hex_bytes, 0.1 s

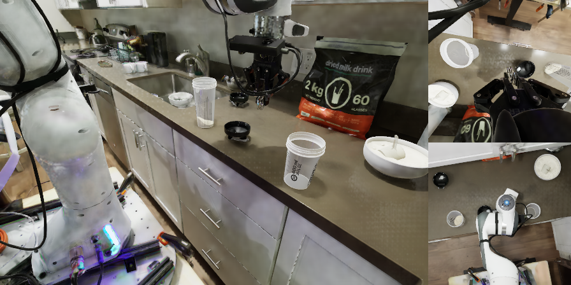R 142 225 623, 1 100 3, -75 -1 66, 21. Camera 410, 0 51 86, 100 0 0

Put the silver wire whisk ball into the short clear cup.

8227A57FF7FB80C80EFFE
